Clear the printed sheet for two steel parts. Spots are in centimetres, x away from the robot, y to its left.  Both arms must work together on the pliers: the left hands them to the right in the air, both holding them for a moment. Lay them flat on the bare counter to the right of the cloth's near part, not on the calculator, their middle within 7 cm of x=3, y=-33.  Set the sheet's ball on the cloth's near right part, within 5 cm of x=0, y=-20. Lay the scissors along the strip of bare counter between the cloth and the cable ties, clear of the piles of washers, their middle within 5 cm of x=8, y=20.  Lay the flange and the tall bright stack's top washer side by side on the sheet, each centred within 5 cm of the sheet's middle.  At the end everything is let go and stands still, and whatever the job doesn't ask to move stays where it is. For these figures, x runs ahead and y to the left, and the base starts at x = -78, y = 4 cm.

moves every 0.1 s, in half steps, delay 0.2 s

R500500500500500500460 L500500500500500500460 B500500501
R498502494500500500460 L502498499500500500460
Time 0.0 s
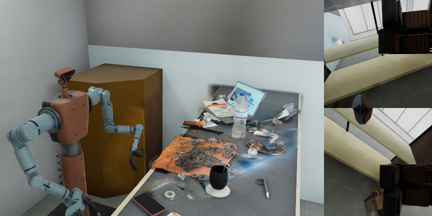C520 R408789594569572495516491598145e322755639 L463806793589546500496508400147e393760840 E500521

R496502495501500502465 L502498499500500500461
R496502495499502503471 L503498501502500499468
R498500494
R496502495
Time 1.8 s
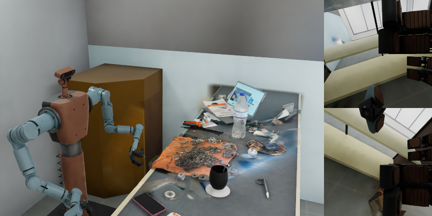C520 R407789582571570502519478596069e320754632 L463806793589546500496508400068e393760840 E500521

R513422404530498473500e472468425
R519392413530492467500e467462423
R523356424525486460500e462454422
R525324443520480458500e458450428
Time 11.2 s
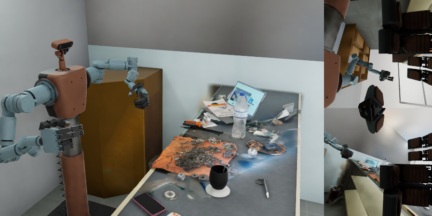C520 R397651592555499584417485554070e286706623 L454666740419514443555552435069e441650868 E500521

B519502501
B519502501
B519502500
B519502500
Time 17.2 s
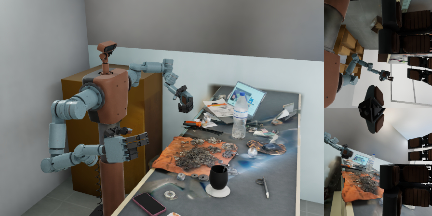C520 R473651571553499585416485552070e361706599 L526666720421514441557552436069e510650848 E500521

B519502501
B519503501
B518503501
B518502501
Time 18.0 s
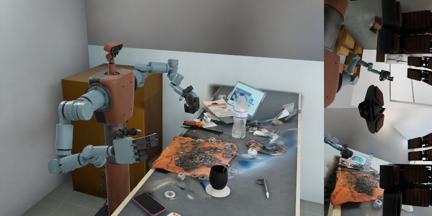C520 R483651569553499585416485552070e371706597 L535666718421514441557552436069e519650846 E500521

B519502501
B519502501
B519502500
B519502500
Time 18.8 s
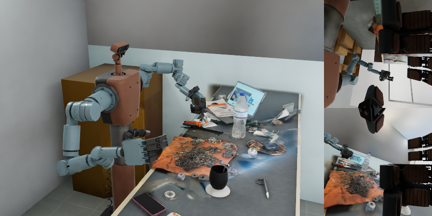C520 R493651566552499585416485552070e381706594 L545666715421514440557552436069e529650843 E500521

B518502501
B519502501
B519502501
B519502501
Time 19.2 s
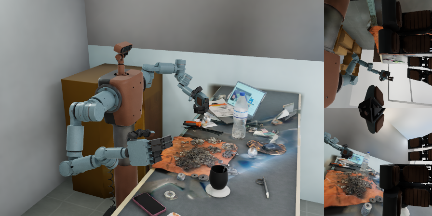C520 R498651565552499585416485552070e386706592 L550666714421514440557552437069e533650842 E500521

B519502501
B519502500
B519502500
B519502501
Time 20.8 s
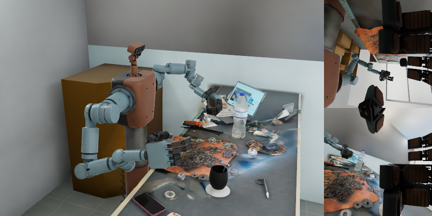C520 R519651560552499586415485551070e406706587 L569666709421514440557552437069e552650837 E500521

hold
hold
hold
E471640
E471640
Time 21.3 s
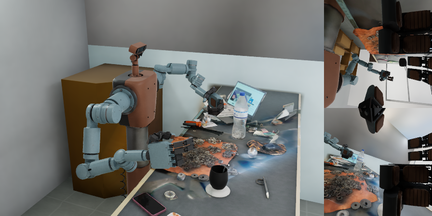C520 R520651559552499586415485551070e408706586 L571666709421514440557552437069e553650837 E499524

E489595
E500526
hold
hold
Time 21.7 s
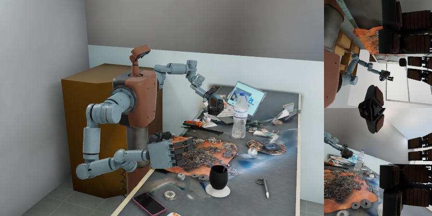C520 R520651559552499586415485551070e408706586 L571666709421514440557552437069e553650837 E494548

L500498500499502498500e498498501
L502496504500504491500e497500504
L505494506501506484500e495500509
L507492510500508476500e493500512
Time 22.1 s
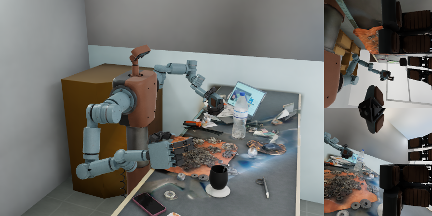C520 R520651559552499586415485551070e408706586 L571666709421515441557551436069e553650837 E494549

L510494517500510467500e488502517
L510500522503512461500e487502519
L510504526505514455500e485500520
L512510534505516451500e483500524
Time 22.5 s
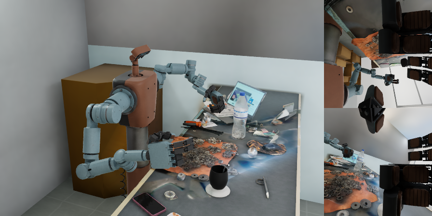C520 R520651559552499586415485551070e408706586 L572665712422533447562539432069e551650840 E494549

L510520540509516449500e481500525
L512532548513516443500e479498526
L512538554515518442500e479498526
L510544559518518445500e478496524
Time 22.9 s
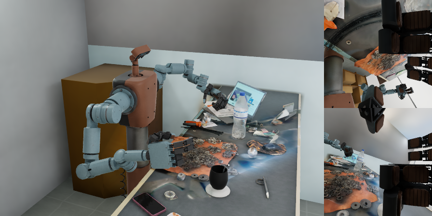C520 R520651559552499586415485551070e408706586 L574668719436565459565517426069e548650844 E494549

L511552566520518444500e476496525
L511556570521520446500e477496522
L510556573522520452500e479494521
L508558574521520455500e478494519
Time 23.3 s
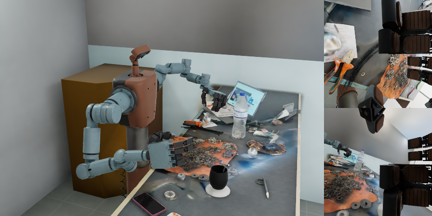C520 R520651559552499586415485551070e408706586 L576678732467592478557501418069e543650850 E494549

L503552572520520462500e482494518
L504548569520518468500e483492515
L503542563518516472500e485494514
L502532550512512479500e487494510
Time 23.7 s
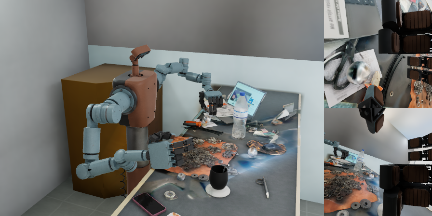C520 R520651559552499586415485551070e408706586 L578690748497600496543497410069e539649854 E494549

L500524538511510486500e490496507
L500512522507506492500e495498504
L500504509e496498502
L499502503
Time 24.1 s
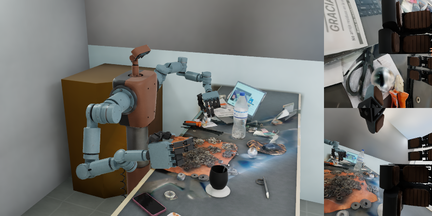C520 R520651559552499586415485551070e408706586 L578697757512599504535500406069e537648856 E494549

hold
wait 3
L495510504
L494522505
L492524506
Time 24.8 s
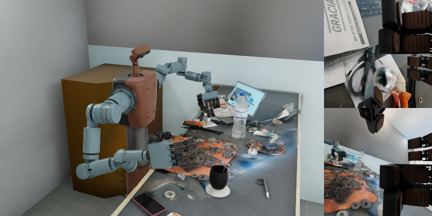C520 R520651559552499586415485551070e408706586 L578697758513599505534500406069e536648856 E494549

L492524506
L495526503
L498528501
L498528501
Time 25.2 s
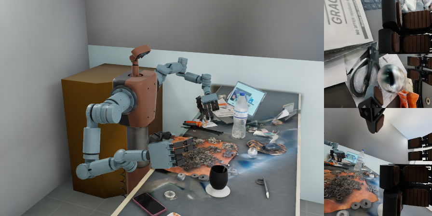C520 R520651559552499586415485551070e408706586 L577703759514599505535500406069e536649856 E494549

L497520499
L497510499498500501486
L500504500500500500486
L501508502501500502462
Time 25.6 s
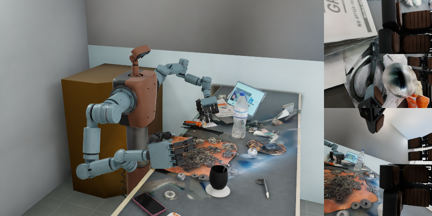C520 R520651559552499586415485551070e408706586 L577708759513599505535500406065e536651855 E494549

L503512501500500500466
L500508500500500500482
L498502501500500500485
L500488500500500500486
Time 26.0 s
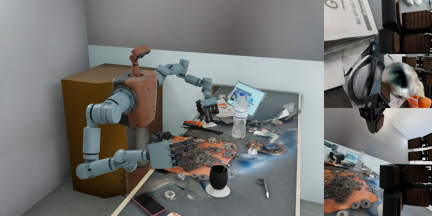C520 R520651559552499586415485551070e408706586 L577709759513599504535500406043e537652855 E494549

L500476500500502500487
L501474502500500500487
L500474500
L500472500
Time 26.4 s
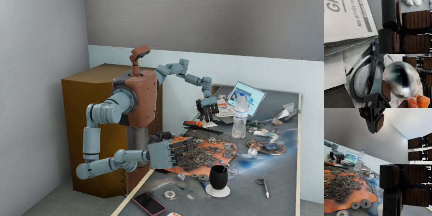C520 R520651559552499586415485551070e408706586 L577707760513599505534500406042e536651855 E494549

L500474500
L502472499
L502470499e494502505
L501472502e494502505
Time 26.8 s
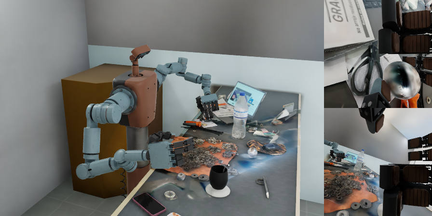C520 R520651559552499586415485551070e408706586 L577701759512599505535500406042e535649856 E494549

L501490502
hold
hold
hold
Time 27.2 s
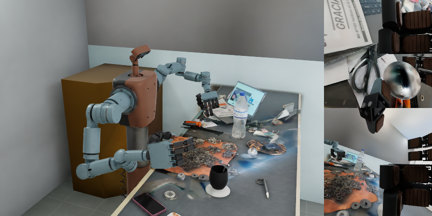C520 R520651559552499586415485551070e408706586 L577698760513599505535500406042e535649857 E494549

L500498496e504502498
L505498482496500500490e509506491
L509498463492500502490e521514483
L511496444490500502490e529522473
L512496428486502504490e537528465
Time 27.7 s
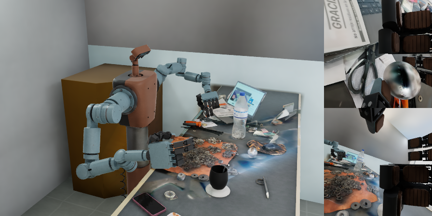C520 R520651560552499586415485551070e408706586 L577698757513599503535498406042e536650856 E494549

L512498413485502505490e544532453
L510496398485500505490e546534443
L503496384484500508490e547536431
L497496376485502509490e549534420
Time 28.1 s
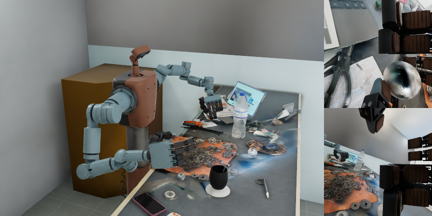C520 R521651560551499586415485551070e408706586 L580697741510599493535490407042e544656847 E494549

L487496365486504509490e548532409
L478498358489504510490e543530398
L464498351492504511490e537524390
L449498349493506508490e529518383
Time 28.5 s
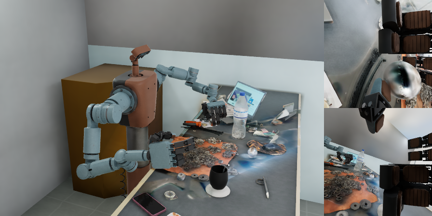C520 R521651560551499586415485551070e408706586 L580697713504598483536482408042e553664829 E494549

L433498348494506507490e519514376
L421498351499508507490e509508374
L412500360503508505490e499500375
L402500367504508500490e489494377
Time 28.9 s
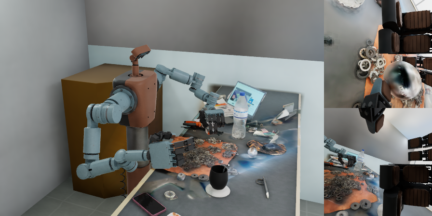C520 R521651560551499586415485551070e408706586 L569698681498598479535481408041e559668804 E494549

L389498377504510500490e480490381
L388498389505510497490e470486388
L383496400506510495490e462482396
L382494414506508493490e458480407
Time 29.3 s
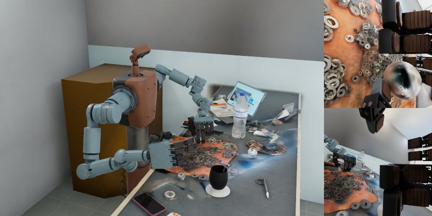C520 R521651560552499586415485551070e408706586 L548698653496598482529484406041e556667779 E494549

L386496427506508495490e456480417
L399498441506508493490e455480428
L407494453505508491490e456480439
L419494463506506493490e461482450
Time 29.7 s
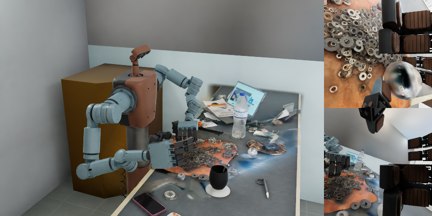C520 R520651560552499586415485551070e408706586 L525698635500599487523488403041e547663759 E494549

L434494473504506494490e467486463
L452496483502504495490e475490474
L475498490e485496487
L489498496e495498494
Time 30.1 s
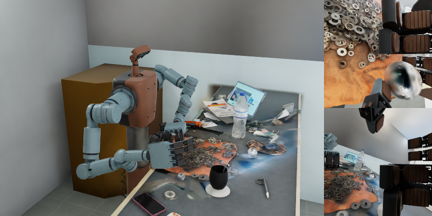C520 R520651560552499586415485551070e408706586 L509697628505599491518490402041e540659749 E494549

hold
hold
hold
hold
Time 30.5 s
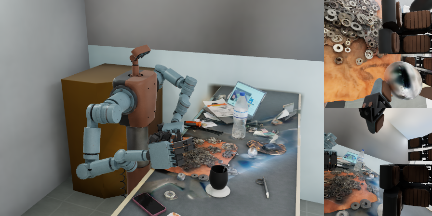C520 R520651560552499586415485551070e408706586 L507697627506599491518490402041e538659748 E494549

L500512500
L500524500
L498526501
L500526500
L500528500
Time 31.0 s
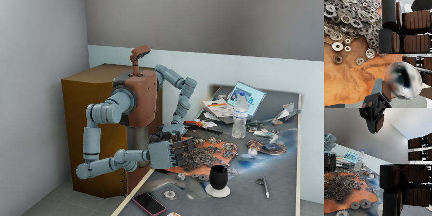C520 R520651560552499586415485551070e408706586 L507701627506599491518490402041e537662748 E494549

L500526500
L498526501
L498528501
L498522501
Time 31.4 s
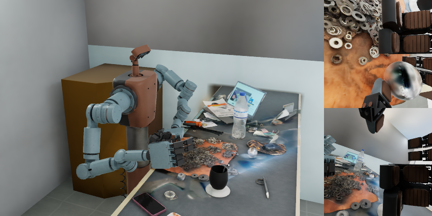C520 R520651560552499586415485551070e408706586 L508707627506599491518490402041e536666748 E494549

L498508501
L500502500500500500490
L500502500500500500507
L500502500500500500507
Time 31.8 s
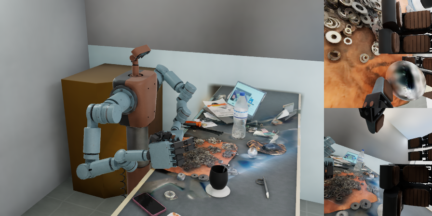C520 R521651560552499586415485551070e408706586 L507709627505599490518490402037e534668748 E494549

L500502500500500500516
L500502500500500500513
L500502500500500500512
L500502500500500500510
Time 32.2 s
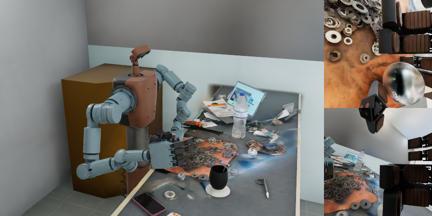C520 R521651560552499586415485551070e408706586 L507710627505599490518490402044e534668748 E494549

L500498500500500500514
L500496500500500500512
L502486499500500500517
L500474500500500500514
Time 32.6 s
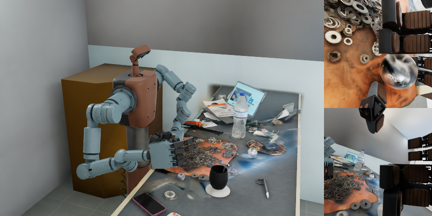C520 R521651560552499586415485551070e408706586 L507710627505599490518489402054e534668748 E494549

L500476500500500500508
L500478500
L500474500
L500478500
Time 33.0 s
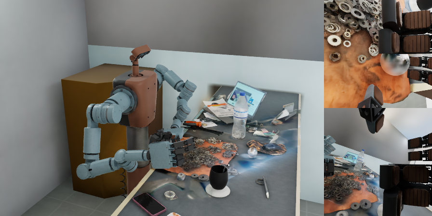C520 R521651560552499586415485551070e408706586 L507705627505599490518490402070e535665748 E494549

L502476499
L502472499
L500478500
L500478500
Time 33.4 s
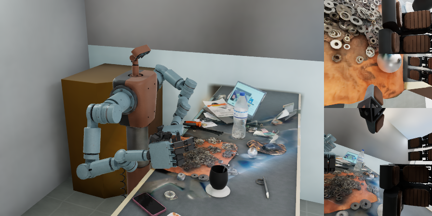C520 R521651560552499586415485551070e408706586 L507700627505599490518490402070e537662748 E494549

L500472500
L502476499
L502490499
hold
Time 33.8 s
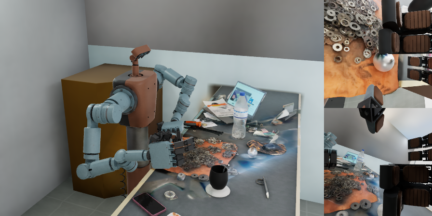C520 R521651560552499586415485551070e408706586 L507695627505599490518490402070e538658748 E494549

hold
hold
L498494501498502501500e503500501
L499484503494504507500e506506508
L503468505490504516500e512516516
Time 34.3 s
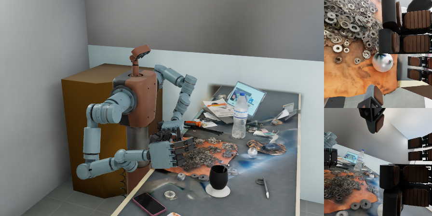C520 R521651560552499586415485551070e408706586 L507694627505599490518489402070e539657748 E494549

L510452511485506520500e518524525
L519438517479508525500e522532534
L534428526475508527500e523538540
L549418539472508529500e526544550
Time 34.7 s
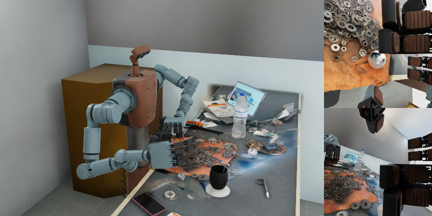C520 R521651560552499586415485551070e408706586 L507686629491598481515482403070e542661752 E494549

L566416555470508525500e525548557
L582420576468508522500e522552567
L594434593467506513500e519550573
L599452612470504507500e516550581
